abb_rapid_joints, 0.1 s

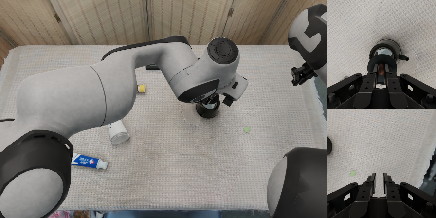R joints 28 19 -57 -114 19 123 -92, 535 -501 230, 0 0 -100, 15 -99 0, 14. L joints 1 48 -51 -95 48 133 17, 547 -230 141, 15 -15 -98, -76 62 -21, 11. Camera 197 -29 856, 39 -3 -92, -7 -100 0
T_ROB_R: MoveAbsJ [28.1,18.8,-56.8,-113.7,18.6,123.0,-91.7], vmax, fine, tool0;
T_ROB_R: g_MoveTo 14.4;
T_ROB_L: MoveAbsJ [1.2,47.6,-51.2,-94.7,47.7,132.5,16.8], vmax, fine, tool0;
T_ROB_L: g_MoveTo 10.7;

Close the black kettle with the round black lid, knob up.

T_ROB_R: g_MoveTo 14.2;
T_ROB_L: MoveAbsJ [-1.3,49.5,-49.4,-91.6,48.4,131.7,18.7], vmax, fine, tool0;
T_ROB_L: g_MoveTo 0.4;
